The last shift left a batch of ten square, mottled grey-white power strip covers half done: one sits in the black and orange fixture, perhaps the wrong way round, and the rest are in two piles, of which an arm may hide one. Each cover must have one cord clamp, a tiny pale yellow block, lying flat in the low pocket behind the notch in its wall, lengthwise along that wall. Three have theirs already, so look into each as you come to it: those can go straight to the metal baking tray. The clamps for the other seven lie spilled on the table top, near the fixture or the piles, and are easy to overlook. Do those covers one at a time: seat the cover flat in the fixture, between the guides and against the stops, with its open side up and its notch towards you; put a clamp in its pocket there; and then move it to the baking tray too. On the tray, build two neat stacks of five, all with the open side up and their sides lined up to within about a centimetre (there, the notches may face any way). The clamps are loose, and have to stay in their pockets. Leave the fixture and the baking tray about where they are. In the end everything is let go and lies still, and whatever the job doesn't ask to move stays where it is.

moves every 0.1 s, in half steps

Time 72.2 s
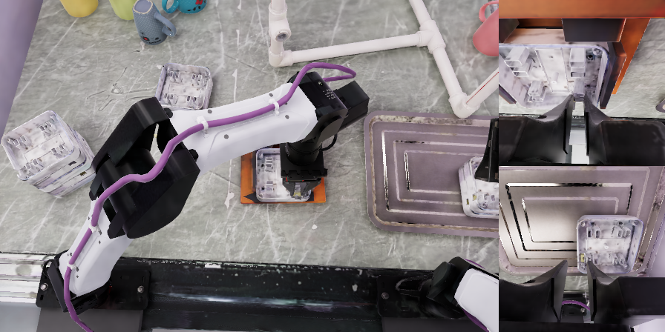C571 R601651300502593538600500494030 L519669298499600495600501502016

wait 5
L499498503
L500496504
L501494506
L501494506
L504492507
L504492503
L504494500
L505494497
L504496495
L506498494
L504498495
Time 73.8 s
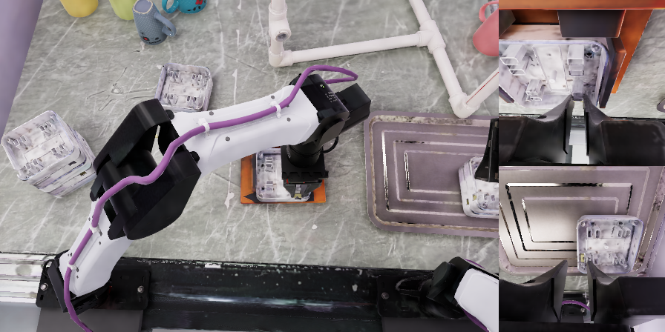C571 R601651300502593538600500494030 L520669297499600495600501502016

L503498496
hold
hold
hold
L500498500500502500514
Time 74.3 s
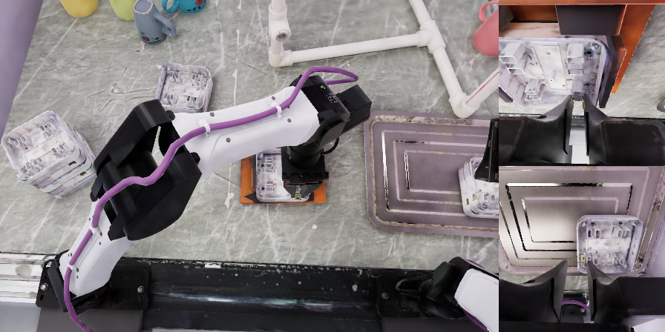C571 R601651300502593538600500494030 L520670297499600495600501502017

L500498500502502499505
hold
L502496499499502498495
L503494501
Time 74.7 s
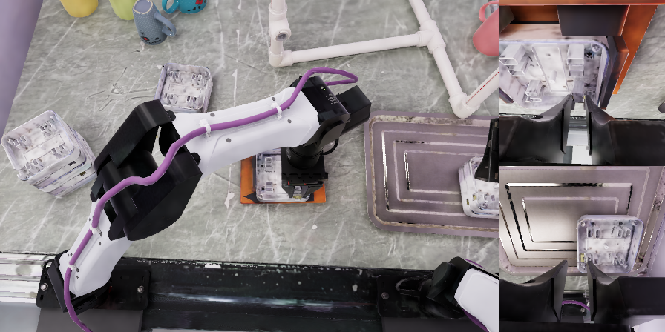C571 R601651300502593538600500494030 L519670297498600495600502502021

L503494501
L503494501
L504494500
L504494500
L503492505
L501490511501500497500
L502480515
L500470516
R484498500498492501500 L496454521
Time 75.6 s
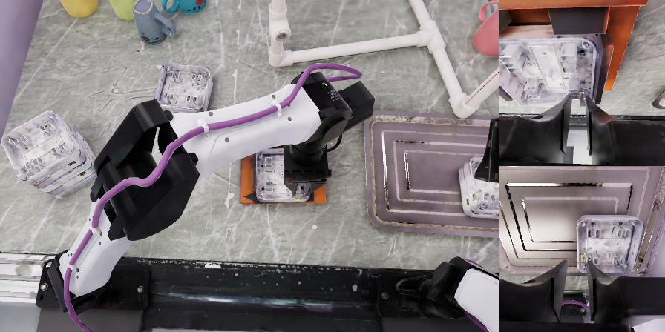C571 R601651300502593538600500494030 L521667298501600496600499501021

R469498497498484501500 L484444525
R427494493498464501500 L453440535505500504500
R395492488498446501500 L424442545510502506500
R353488479500426500500 L385448564522504506500
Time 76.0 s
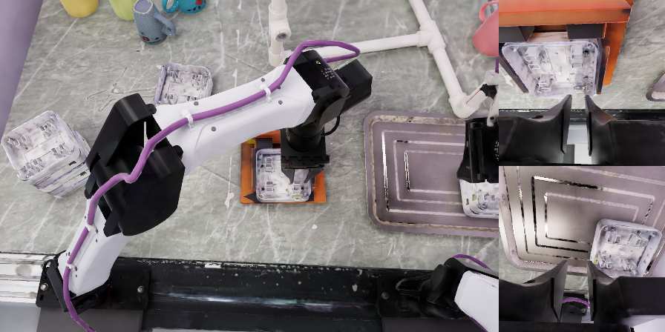C571 R590650301495593538599500513030 L517661303501600498600499500021

R334486473498416501500 L360446585534508504500
R322488469496410500500 L348454614541510500500
R324490468496410500500 L355466638549512498500
R328488470496414500500 L367482656549514498500
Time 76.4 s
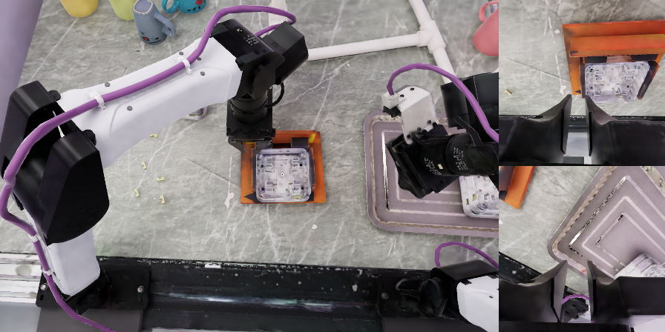C571 R562650296477593529578500562030 L494654317500599512600500498021

R331482480497416499500 L374494664547516499500
R328482491501418502500 L396496666543518499500
R323488498505418504500 L409498665538518499500
R326510501507418508500 L437500641532516500500
